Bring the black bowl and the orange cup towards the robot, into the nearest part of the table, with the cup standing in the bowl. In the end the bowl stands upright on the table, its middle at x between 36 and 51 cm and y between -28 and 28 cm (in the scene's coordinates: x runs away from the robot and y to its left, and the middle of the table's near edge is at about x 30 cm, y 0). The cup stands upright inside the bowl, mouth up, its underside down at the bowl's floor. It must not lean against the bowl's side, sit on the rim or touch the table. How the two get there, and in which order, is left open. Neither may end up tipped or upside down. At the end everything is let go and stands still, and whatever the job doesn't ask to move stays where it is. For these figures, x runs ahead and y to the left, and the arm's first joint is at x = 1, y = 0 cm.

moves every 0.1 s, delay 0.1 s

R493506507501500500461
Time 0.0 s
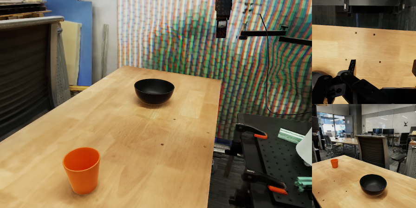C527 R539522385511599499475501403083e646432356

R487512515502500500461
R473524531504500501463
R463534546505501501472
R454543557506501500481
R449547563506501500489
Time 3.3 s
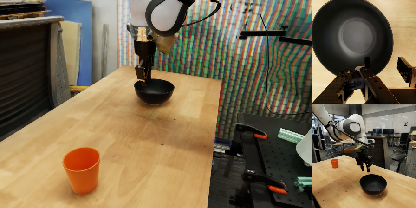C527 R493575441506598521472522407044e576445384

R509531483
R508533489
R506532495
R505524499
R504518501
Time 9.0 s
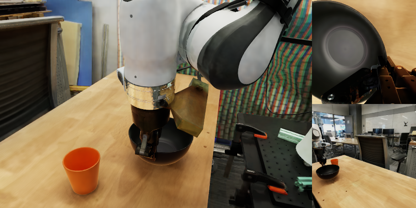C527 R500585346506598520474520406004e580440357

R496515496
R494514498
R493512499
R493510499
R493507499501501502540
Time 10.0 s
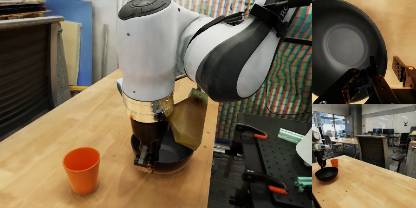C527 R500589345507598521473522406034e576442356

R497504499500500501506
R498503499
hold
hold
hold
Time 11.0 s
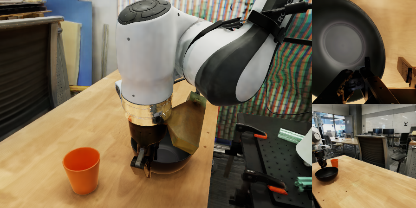C527 R499590345506598521472522406044e575443356

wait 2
R500487498
R499476495
R495457490
R493441487
R483441483498501499500
R473447481497500499500
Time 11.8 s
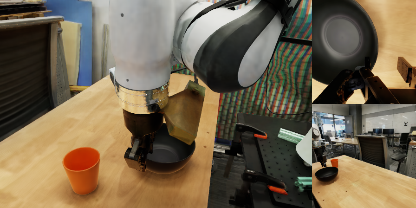C527 R495581342504598521472521406044e578441356

R455467478496500498500
R440484475495500497500
R432498473495500497500
R427508471495500496500
R438512474495500496500
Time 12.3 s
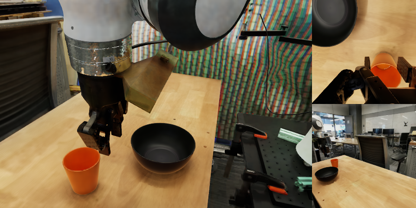C527 R476567335500598518471517406044e576443355

R448512476495500495500
R464509481496500495500
R476505484497499496500
R487503487498499496500
R496501489498499496500
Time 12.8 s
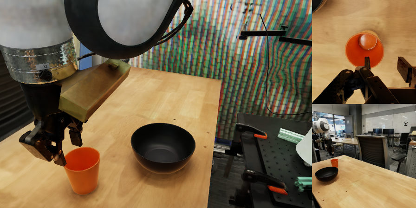C527 R459570330501599514471514405044e563453353

R501500490498499496500
R504500491498499496500
R505500492499499496500
R505501492499499496500
R503501493499499497500
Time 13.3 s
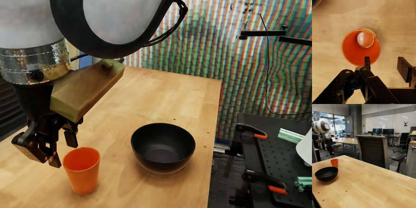C527 R458570329502599514471514405044e561455353

R502501495
R501501498
hold
hold
R500499502
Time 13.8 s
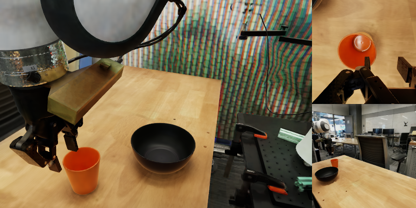C527 R459571327504599513472513405044e561456352

hold
hold
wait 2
R500511505
R500522509
R500533510
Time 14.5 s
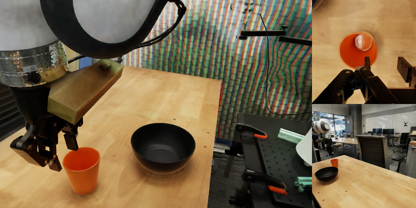C527 R459571328504599513472514405044e560456352

R500541509
R499538506
R499531504
R498520502
R497512501500499503500
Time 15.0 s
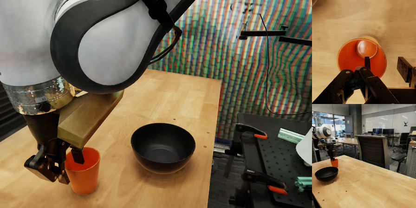C527 R460583331507599513472515405044e557460352

R497506501500499503460
R497504501500499503460
R497503501500499503460
R497503501500499503467
R497503501500499503475
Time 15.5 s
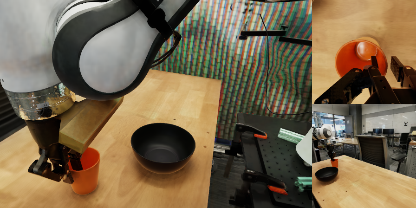C527 R459585331506599513472514405020e556461352

R499503502500499503484
R500503502500499502492
R502503502500500501494
R503493502500500500494
R503483502500501500494
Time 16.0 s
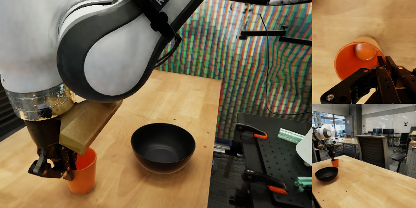C527 R458585331504599513472513405006e557460352

R504464503
R506446504
R515437508
R525436511
R532450512
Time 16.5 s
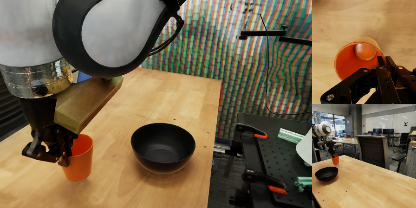C527 R457574332501599514472513405006e560457353

R536463511499500497494
R533477508498500496494
R529485505498500496494
R521489502498500497494
R515491499498500497494
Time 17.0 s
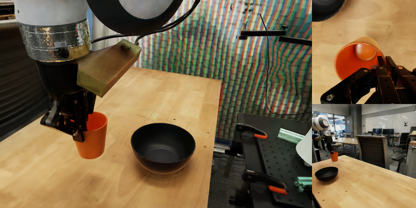C527 R464564337502599515472515405006e568448355

R510491497497500498494
R507491496497500498494
R506491496497501498494
R506491496497501498494
R506492498
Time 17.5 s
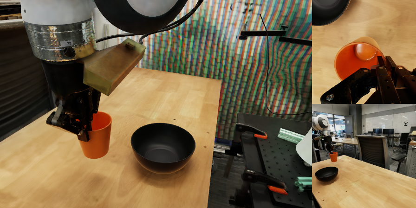C527 R466564336502599514472514405006e570447355

R506494499
R504496500
R503499500
hold
hold
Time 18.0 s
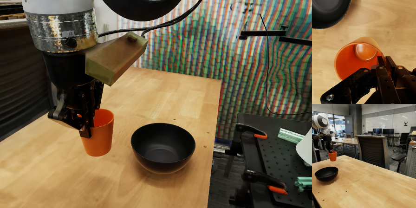C527 R468562336504599513472513405006e571446356

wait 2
R498501500
R498501500
R498501500
R498501500
R498501500
R508500505
R519500510
R540500521
R558497530
R572498537
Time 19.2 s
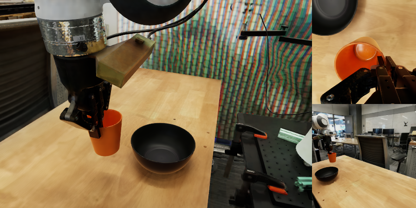C527 R473563339507599513472515405006e574444357

R581500540500499503494
R577512537500499504494
R570523532499499504494
R552532522499499504494
R535537516499499504494
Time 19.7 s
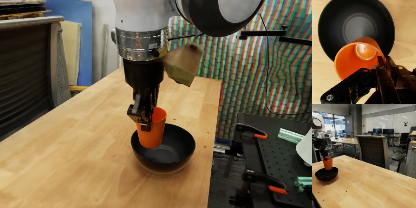C527 R499568352507599513471515405006e589435360

R518533509500499504494
R507529506500499504494
R499524504501499504494
R495521503501499503494
R494517503501500503494
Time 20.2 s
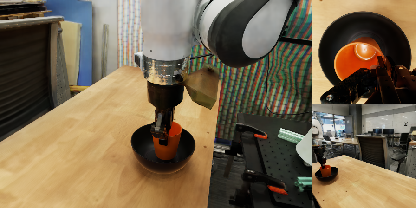C527 R507579355507599512472513405006e589435361

R493514502501500503494
R493511502501500503494
R492509502501500504494
R492506502501501504494
R493504502501501503494
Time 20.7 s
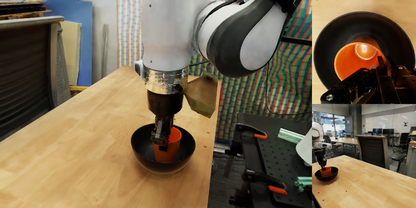C527 R507583355507599512473513405006e586436361

R493504502501501503494
R493504502501500503494
R493504502501500503494
R495504502
R497503501
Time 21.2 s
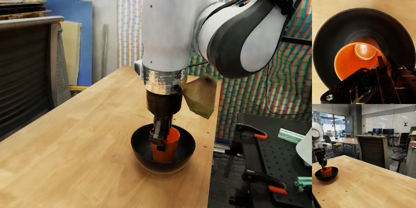C527 R506584355505599512472513405006e586436361

R499503501
R500503500
R500503500
R501503500
R501503500
R501503500
R501503500
R501503500
R501503500
R501503499
R501503500500500500538
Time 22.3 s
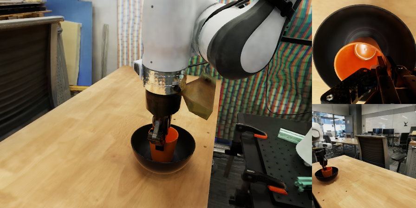C527 R505584355503599513472513405006e585436361

R501503500500500500538
R501503500500500500537
R501499499500500500528
R499485496500500500520
R498472495501500500512
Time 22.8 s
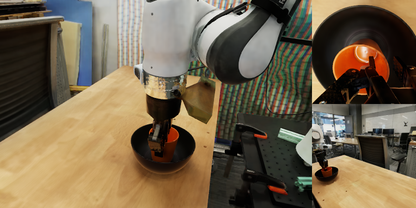C527 R506586356504599513472513405040e585437361

R498455493
R500442492
R503441492500501499539
R505446492499500499539
R508459493499500498537
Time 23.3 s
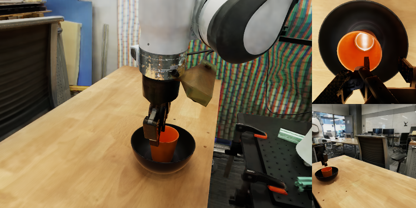C527 R503574354502599514471514405050e591434361

R509470494499499497529
R509480495499499497521
R508487495498499497513
R507490496498499497500
R508491496498499496500
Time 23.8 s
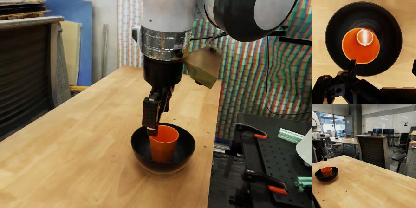C527 R503567354501599514470514406083e597432360

R507491496498499496500
R507491496498498497500
R505491497
R503493498
R502495500
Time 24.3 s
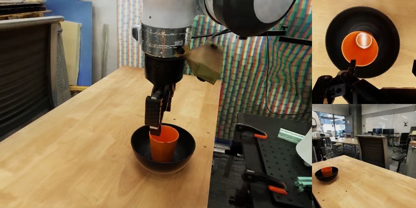C527 R504565352503599513472513405083e598432360

R501499501
R500501502
R500502502
R500502502
R500502501
